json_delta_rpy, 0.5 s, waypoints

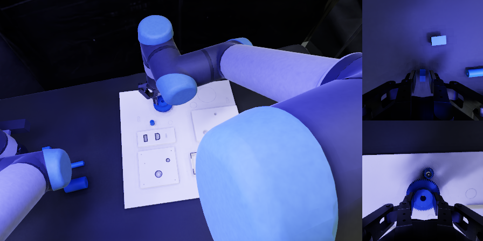R 563 -52 53, 0 0 -100, -15 -99 0, 31. L 442 351 31, 0 0 -100, -12 -99 0, 23. Camera 146 8 748, 43 -12 -90, -26 -97 1

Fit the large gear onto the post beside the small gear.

{"right": {"position": {"x": -1.3, "y": 0.1, "z": -13.2}, "rotation": {"roll": -0.3, "pitch": 0.5, "yaw": 0.1}, "grip": 0.00}, "left": {"position": {"x": -0.1, "y": 0.0, "z": -0.2}, "rotation": {"roll": 0.0, "pitch": 0.0, "yaw": -0.1}}}
